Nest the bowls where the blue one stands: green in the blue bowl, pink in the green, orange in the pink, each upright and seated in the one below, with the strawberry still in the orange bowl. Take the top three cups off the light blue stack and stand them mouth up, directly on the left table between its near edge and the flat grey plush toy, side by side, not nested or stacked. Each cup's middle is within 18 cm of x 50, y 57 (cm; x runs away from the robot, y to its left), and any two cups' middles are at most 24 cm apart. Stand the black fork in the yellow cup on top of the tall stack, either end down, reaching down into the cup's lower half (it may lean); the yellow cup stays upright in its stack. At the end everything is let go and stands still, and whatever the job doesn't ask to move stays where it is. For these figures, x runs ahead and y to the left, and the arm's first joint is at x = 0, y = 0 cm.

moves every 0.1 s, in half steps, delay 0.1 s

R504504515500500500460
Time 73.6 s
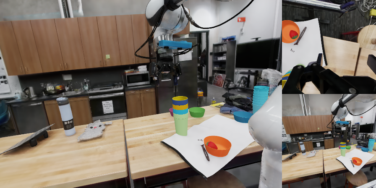C514 R526541406499595468406488468089e591471327

R508508529502500498460
R516520567505498497460
R526528601507498495460
R534536638509494491466
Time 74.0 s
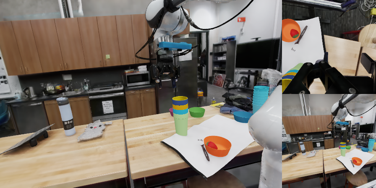C514 R527542409499595469406489468064e591471330

R539540661512494490475
R539544674512492488484
R539544677514490488493
R541546676514490486500
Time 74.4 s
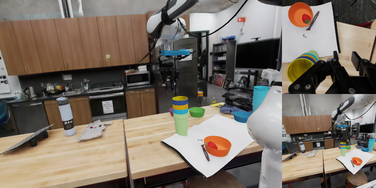C514 R533550430504597475406495466034e587472341

R543546674516490486500
R550550671516490484500
R556552668518490485500
R566560659518490485500
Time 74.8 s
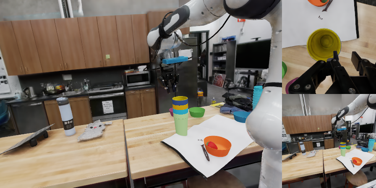C514 R541558453512598483407505462034e582475356

R573564652518490485500
R582570643516490484500
R587574634516490484500
R595580625516490486500
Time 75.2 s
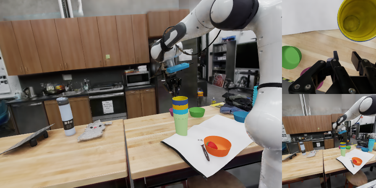C514 R552569473520598492410516460034e580480368

R600582620516490486500
R605584612514490488500
R605586608512490490500
R600582602509492493500
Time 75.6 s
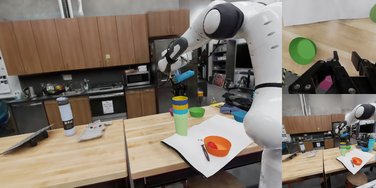C514 R567583488527596500412524459034e581485377

R595580599505494495500
R580568589503496496500
R567558581503496496500
R545544565505496497500
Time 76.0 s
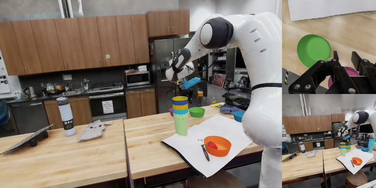C514 R581596499528596501413526458034e582492386

R531532553505494497500
R517516539502494498500
R510502530
R508494525
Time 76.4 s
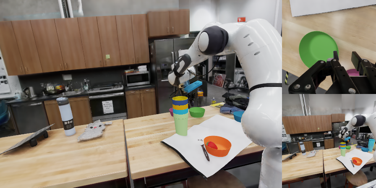C514 R585602504528596502413526458034e583496391

R507492521
R508492517
R508496513
R507498509
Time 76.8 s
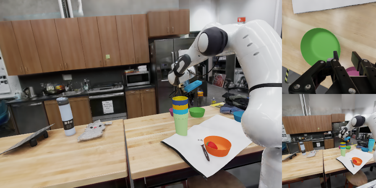C514 R585602506528596503414527457034e583497392

R503500505
hold
hold
hold
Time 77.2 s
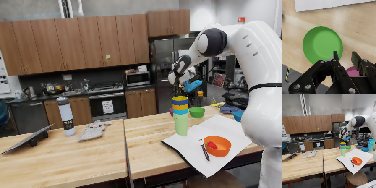C514 R586602507529596503414527457034e583498393

hold
hold
R499500496
R499500496
R499500496
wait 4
R502514498
R504528501
R508546503
R509560507
R512564512
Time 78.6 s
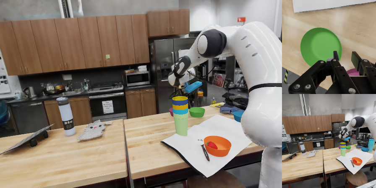C514 R586605506529596502414527456034e583499394

R514562516506502501500
R514552516506502501500
R514542516508502501500
R510526516508502501500
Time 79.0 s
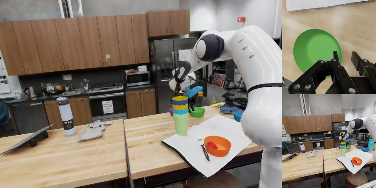C514 R587613506529596501415526455034e583502397

R508514515508502501500
R506508513506502501500
R504504511506502499500
R504504511506502499466
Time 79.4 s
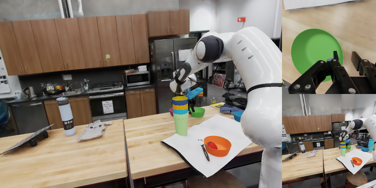C514 R588615506529596501415526455034e583503398

R504504511506504501466
R503504508506502501468
R501504506504502501477
R500504502502502500486
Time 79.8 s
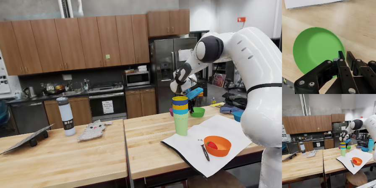C514 R589616508529596503414527456010e584503398

R498502498500500500495
R499502496
R499502496
R499502496
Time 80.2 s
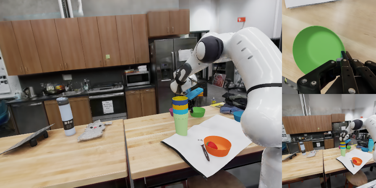C514 R589616508529596504414528457004e584503398

R499502496
R499502496
R499502496
R499502496
R499486496
R499470496
R499442496
R499416496
R499408496
R499412494
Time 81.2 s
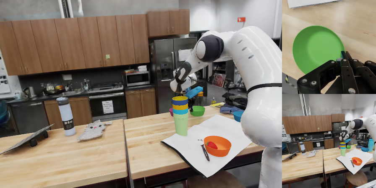C514 R589612509529595504414528457004e583502397

R499436494
R499458494
R499474494
R499480494
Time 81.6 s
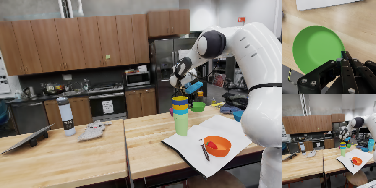C514 R589605509530595505414529458004e584499394

R498480498
R496484499
R496488501
R496496499
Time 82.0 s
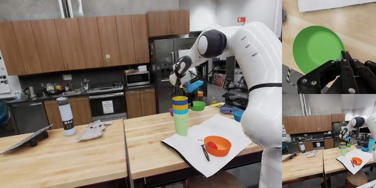C514 R589602508530595503414528457004e584499394

hold
R498504500
R500504500
hold
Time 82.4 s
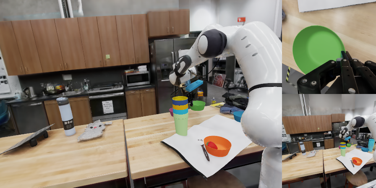C514 R588602508529596503414528457004e584498394

R502504500
R502504500
R502504500
R502504500
R502504500
R514502490
R527500482
R557494456
R585486434
R612474413
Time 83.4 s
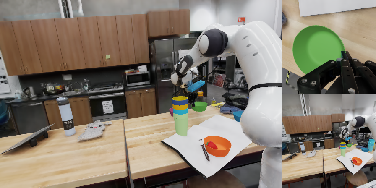C514 R593603505529596501414527457004e585497392

R630466398506498499497
R638464387507498497497
R637464379507496497497
R636472374507496495497
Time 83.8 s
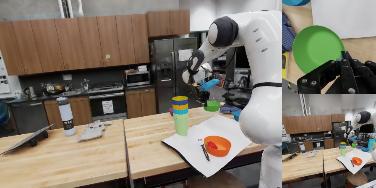C514 R612600494529596500413526458004e591489384

R632478374507494495497
R629490381507494495497
R625500391507494495497
R609514415507494497497
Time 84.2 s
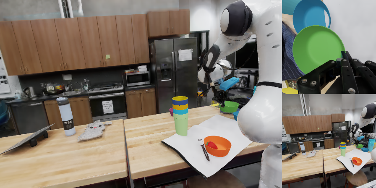C514 R634598477529596500413527459004e596482373

R594524437507494497497
R562538465507494497497
R537548483507492497497
R519546497505492495497
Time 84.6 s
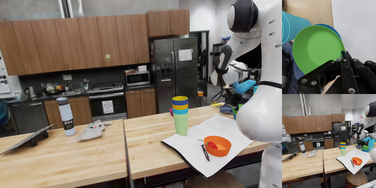C514 R648603467529596501413527459004e600480369

R512546502505494495497
R511540506505494495497
R513534506505496495497
R509522507505498495497
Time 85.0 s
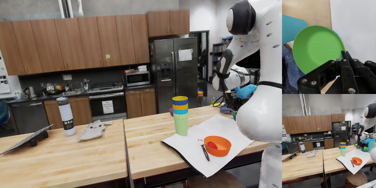C514 R648609466529596502413527458004e600481372

R505512509505498495497
R503504508505498495497
R505500509505498495497
R503500508505498495497
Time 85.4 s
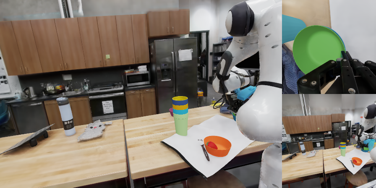C514 R648611466529596502414527457004e601482373

R503500508505498495497
R505500509505498495497
R505500509505498495497
R503502507505500497497
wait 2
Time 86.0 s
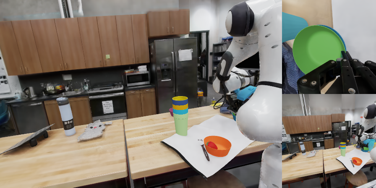C514 R649611467530595504414529457004e601482373

hold
hold
hold
hold
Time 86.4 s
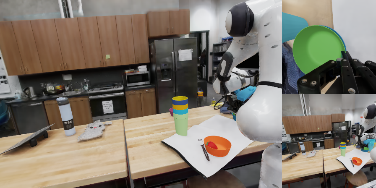C514 R649611467530595504414529458004e601482373

R500498500500500500521
R500498498500500500521
R500500498500500500520
R498500498500500500511
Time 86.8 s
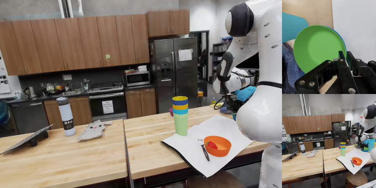C514 R649611467531595504414529458017e601482373

R498500500
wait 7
R498484500
R496470499
R494436499
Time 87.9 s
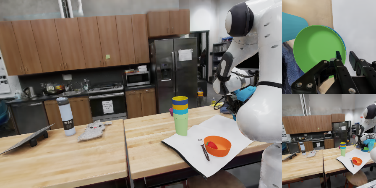C514 R649611467531595504414530458025e600482373

R492404499499500504500
R499368504497502510540
R508342511493504517540
R515330520494504525540
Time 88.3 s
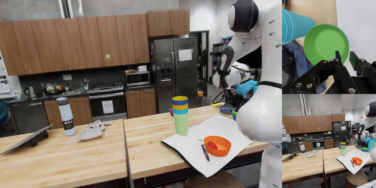C514 R649600468530595505414530459031e600479368

R521330525493504531540
R537338526493504533540
R547348527493504535537
R572374521495502536528
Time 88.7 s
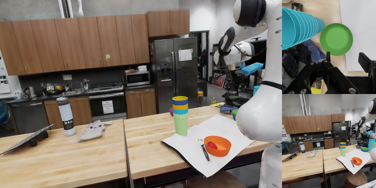C514 R654574471519598503409519463065e600477362

R592400518495500534520
R612440510496498530511
R620472508494498525500
R606498509495496519500
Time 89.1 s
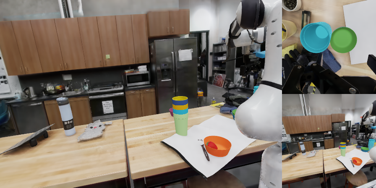C514 R669558469507600501406507467089e605478364

R589510511496494514500
R556516516498492512500
R532514517501492510500
R510508518500492512500
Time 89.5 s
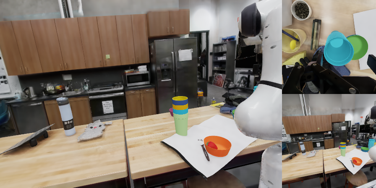C514 R685559467505600499406505468089e610483371

R497500518501492510500
R491496517503494510500
R489494517503494510500
R488496514503494510500
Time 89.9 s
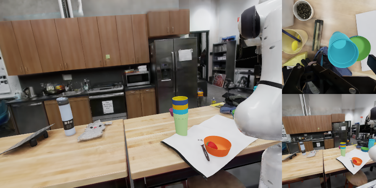C514 R686560468505600499406504467089e612484372

R488496514502494512500
R492498511501494510500
R499498508501496506500
R501500506
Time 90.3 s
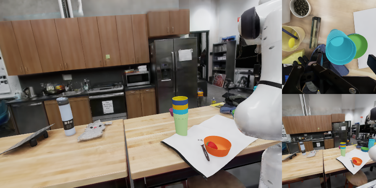C514 R685560469501600500406501465089e612484373

R499502504
R496500501
R496500499
hold
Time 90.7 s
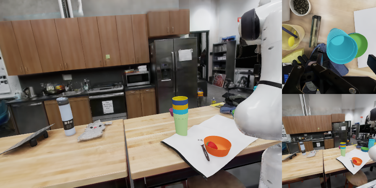C514 R685560470500600500407500464089e613485374

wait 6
R498512498
R498526498
R498540498
R500550500
R504554503
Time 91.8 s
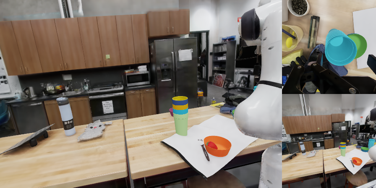C514 R685562469499600499407499464089e613485374

R505554505
R505548505
R503544507
R503532507
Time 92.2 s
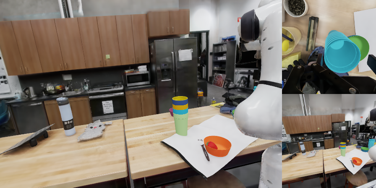C514 R685568469499600498407499464089e613486375

R503522507
R503514507
R503510507
R503508505
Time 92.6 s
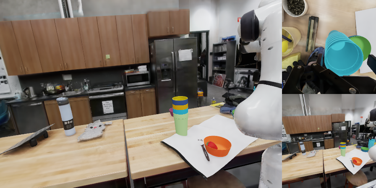C514 R685571469499600499407499465089e613486375

R500506502
hold
hold
R498498500500500500460
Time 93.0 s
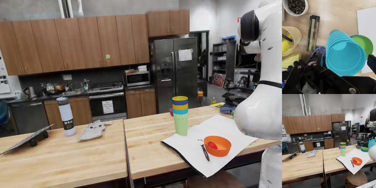C514 R685572470500600500406500465089e613486375

R498498500500500500460
R498498500500500500460
R498498500500500500460
R498498500500500500460
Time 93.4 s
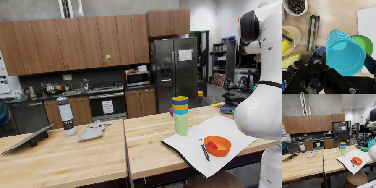C514 R685572470500600500406500465074e613486375

R498498500500500500460
R498498500500500500460
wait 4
R500484498
R500470498
R500438498
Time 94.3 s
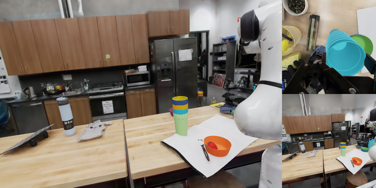C514 R685571470500600501406500465074e613486375

R501410496
R501386496
R503374494
R507384495
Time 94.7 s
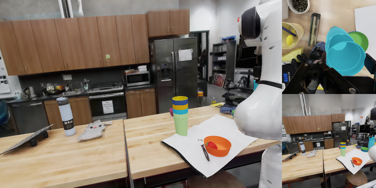C514 R684559470500600503407501464074e612484373

R509400495494502499490
R513430496492502499490
R513452496492502499490
R515476496492504499490
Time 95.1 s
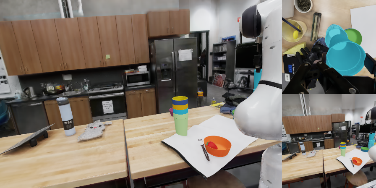C514 R683544470500600503407501463074e612483372

R517492496492504499490
R519500497492504499490
R519504497492504499490
R519502497492504499490
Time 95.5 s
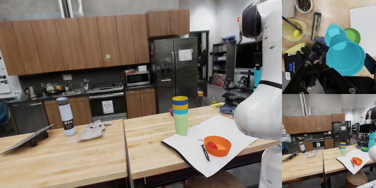C514 R683542470500600503407501463074e612484372

R519502497492504499490
R518500501494504499490
R516496502
R510494503
